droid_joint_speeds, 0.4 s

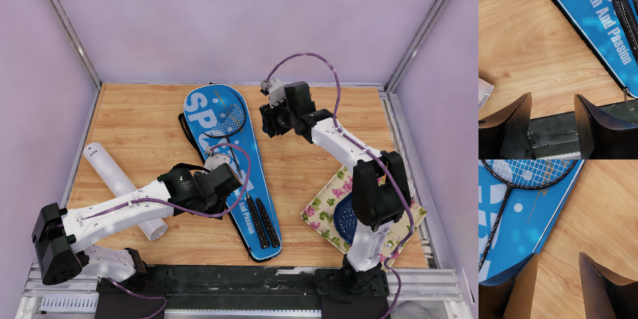R joints 23 107 82 -17 -13 -11, 451 -82 149, 59 48 -65, 63 -78 0, 43. L joints -61 76 65 -59 -22 -42, 168 94 160, 47 -8 -88, -25 -97 -4, 43. Camera -162 14 982, 50 0 -86, 1 -100 1

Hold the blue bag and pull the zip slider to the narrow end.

[0.00, 0.00, 0.00, 0.00, 0.00, 0.00, 0.50, 0.00, 0.00, 0.00, 0.01, 0.00, 0.00, 0.50]
